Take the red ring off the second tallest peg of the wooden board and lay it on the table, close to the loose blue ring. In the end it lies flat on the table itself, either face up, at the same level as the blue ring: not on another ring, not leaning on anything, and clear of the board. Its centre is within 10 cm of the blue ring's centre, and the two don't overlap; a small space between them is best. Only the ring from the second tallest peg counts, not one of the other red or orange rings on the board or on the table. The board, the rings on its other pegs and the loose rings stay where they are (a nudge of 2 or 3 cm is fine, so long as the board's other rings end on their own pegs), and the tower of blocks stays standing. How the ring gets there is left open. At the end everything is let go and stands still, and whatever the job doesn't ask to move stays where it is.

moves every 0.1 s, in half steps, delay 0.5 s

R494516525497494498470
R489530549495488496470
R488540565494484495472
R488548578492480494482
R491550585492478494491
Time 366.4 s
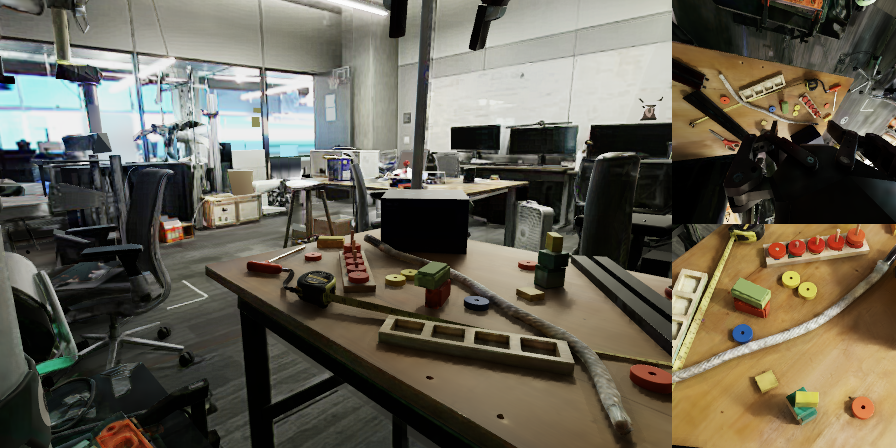C512 R524480357495593536424473560081e420412277

R491552587492478494500
R496540571495482494500
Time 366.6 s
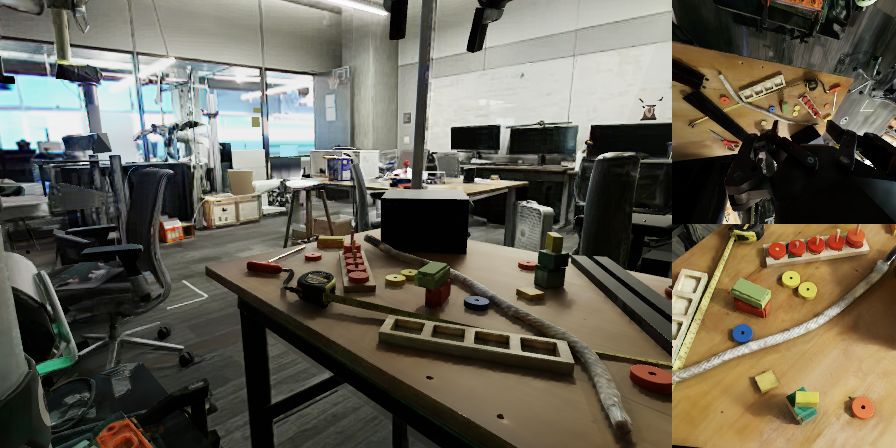C512 R523480358495593535424474559073e421411277

R496540571495482494500
R496538574495480494500
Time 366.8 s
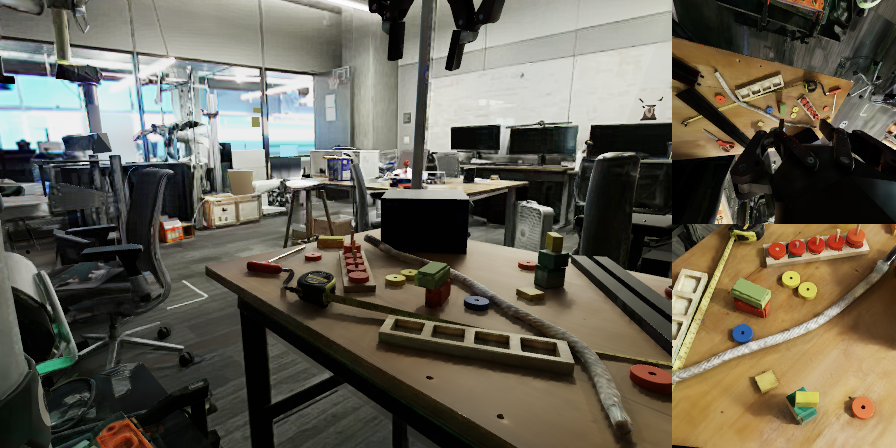C512 R522483363494594533421475557055e422411279

R492542583493478493500
R496532571495482494500
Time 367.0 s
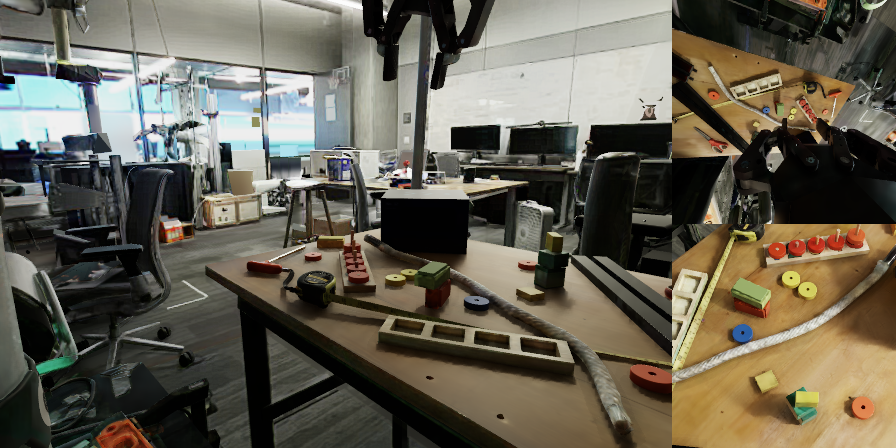C512 R520487369494595530419478553050e425410281

R498534575495480494500
R500536579494480495500
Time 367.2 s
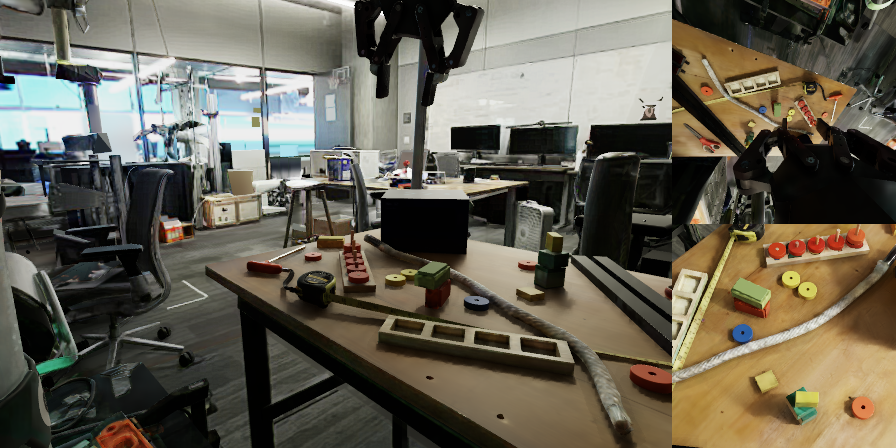C512 R519491374493596528416480550050e428409284

R498540588492478494500
R501534574494482495500
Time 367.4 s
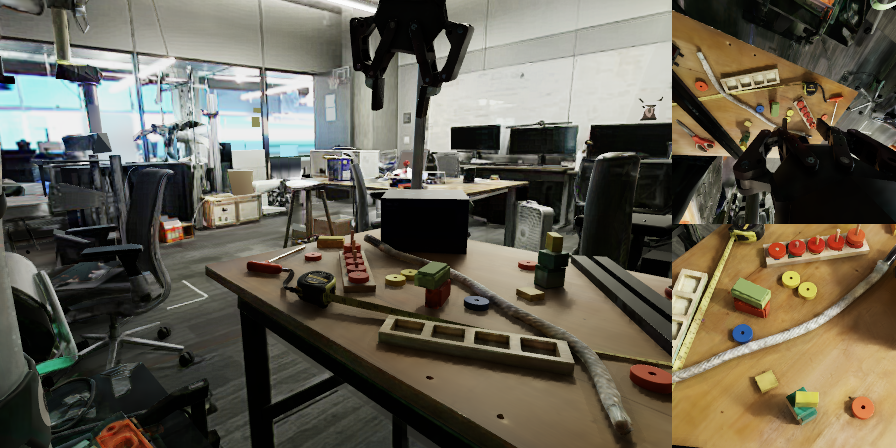C512 R518494378494596526414482547050e430408287

R501538577495480494500
R501540580493480493500
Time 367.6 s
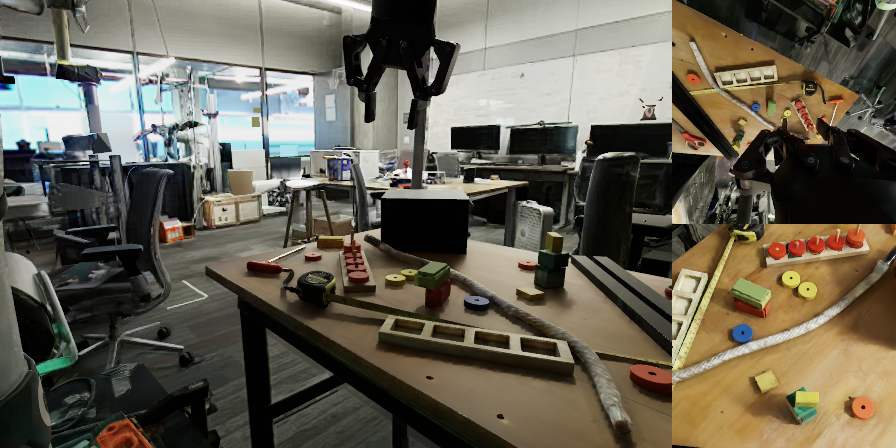C512 R517497383494597524411483543050e432407290

R500542586493478493500
R501534574493480493500
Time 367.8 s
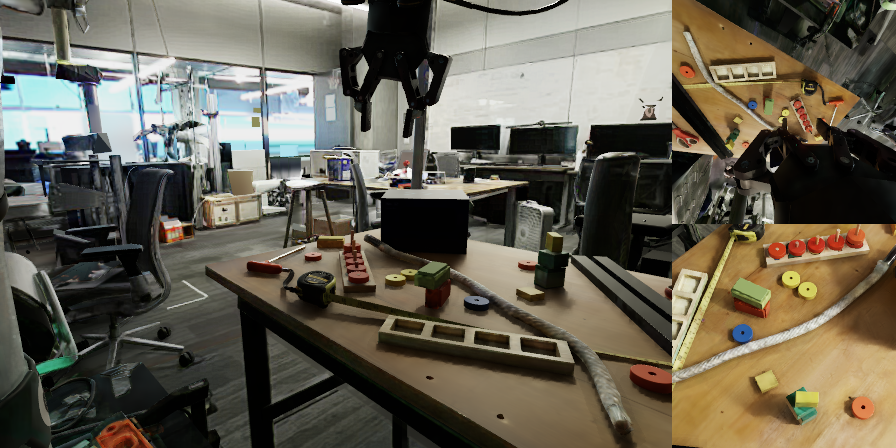C512 R516500388493597522409485540050e435407294

R502538576493480493500
R503540578491478491500
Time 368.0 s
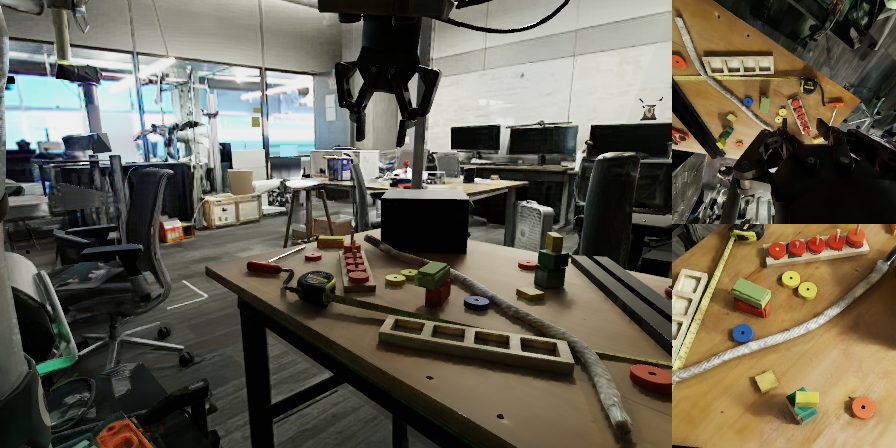C512 R514503393493598519408486536050e438406298

R501544584491476491500
R502536573493480493500
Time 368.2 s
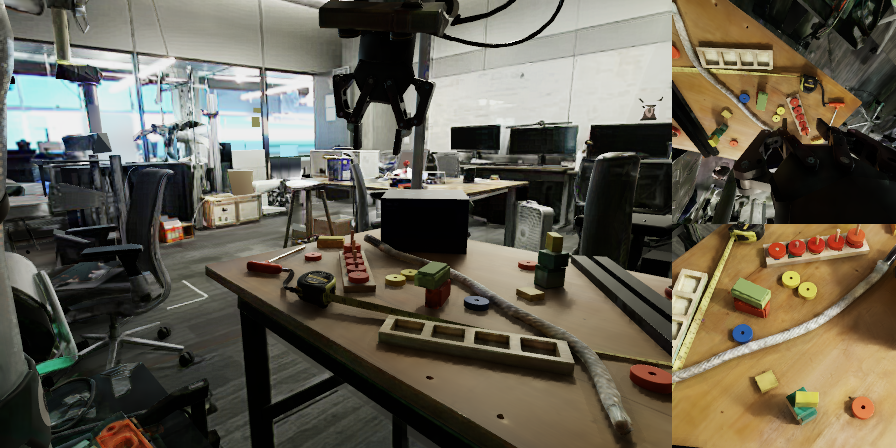C512 R514506398493598518406488532050e440406302

R502540576493480493500
R503542578491480491500
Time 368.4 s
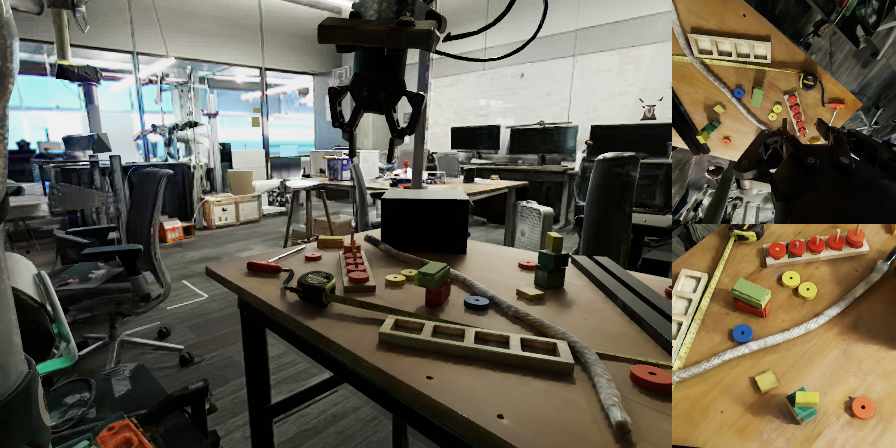C512 R512509404493599516405489528050e442407306

R502546586491476491500
R503540574493480493500
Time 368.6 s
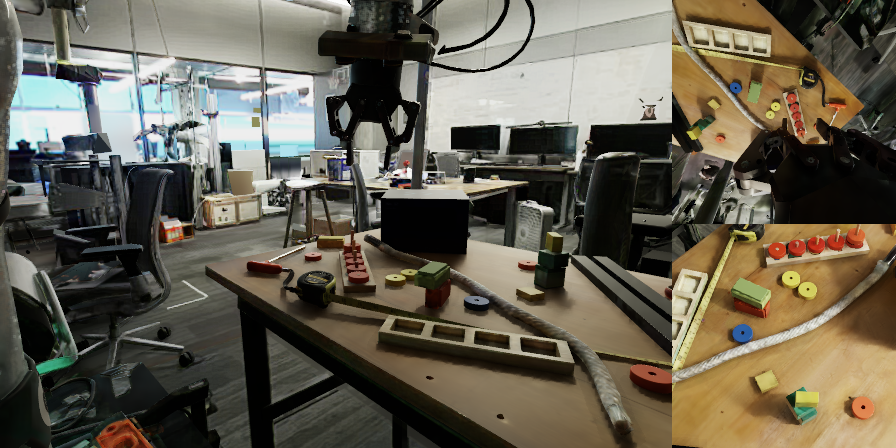C512 R511512408494599514403491524050e445407311

R502546576493480493500
R504550577491480491500
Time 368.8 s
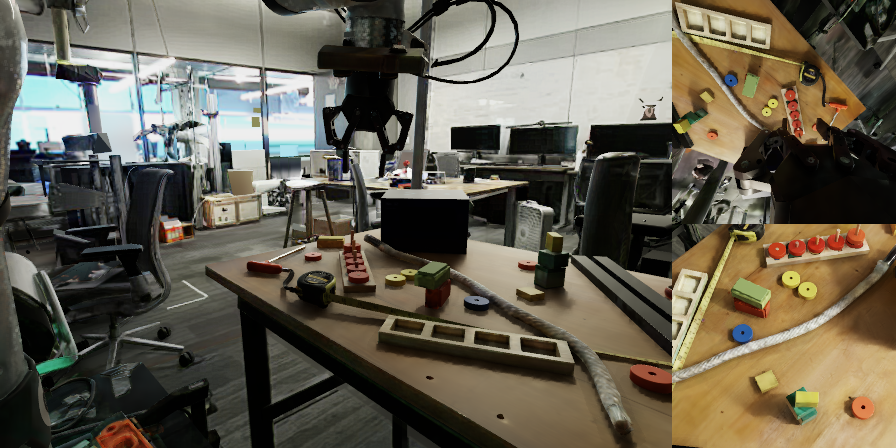C512 R510515413494599511402492520050e447408316

R502554583491478491500
R502544573493480493500
